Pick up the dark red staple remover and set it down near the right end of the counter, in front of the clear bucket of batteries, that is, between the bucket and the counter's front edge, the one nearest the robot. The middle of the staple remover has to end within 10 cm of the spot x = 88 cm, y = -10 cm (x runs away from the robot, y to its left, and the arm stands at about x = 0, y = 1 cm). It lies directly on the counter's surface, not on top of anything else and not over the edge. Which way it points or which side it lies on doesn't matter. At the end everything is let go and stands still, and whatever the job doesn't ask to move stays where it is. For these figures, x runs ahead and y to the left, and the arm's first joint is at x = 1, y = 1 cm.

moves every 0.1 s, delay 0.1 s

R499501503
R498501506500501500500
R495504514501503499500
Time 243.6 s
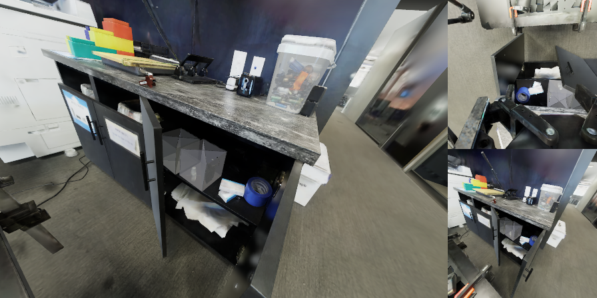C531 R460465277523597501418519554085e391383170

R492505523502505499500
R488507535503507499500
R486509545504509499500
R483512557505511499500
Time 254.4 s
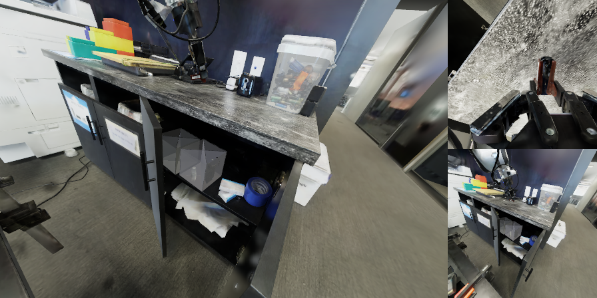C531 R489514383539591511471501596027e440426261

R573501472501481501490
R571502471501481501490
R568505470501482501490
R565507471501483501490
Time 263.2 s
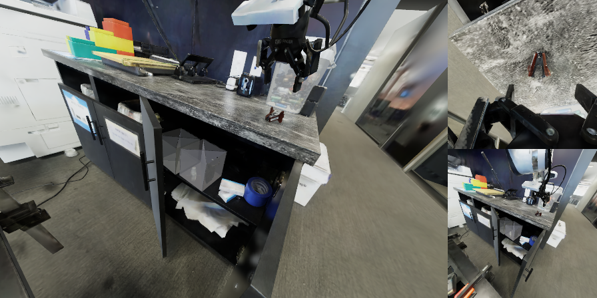C531 R542509353532591524438501579085e463418238

done
